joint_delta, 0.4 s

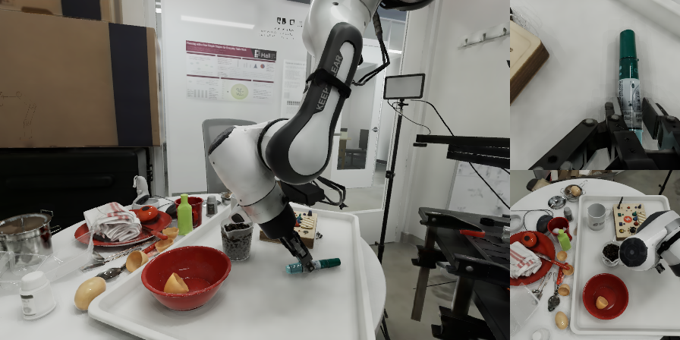R joints -12 51 16 -111 -42 122 -3, 443 -29 25, -44 -37 -82, -65 76 0, 22. Camera 350 484 336, 39 -90 -19, -91 -41 2

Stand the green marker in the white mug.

R484445519475522474476478
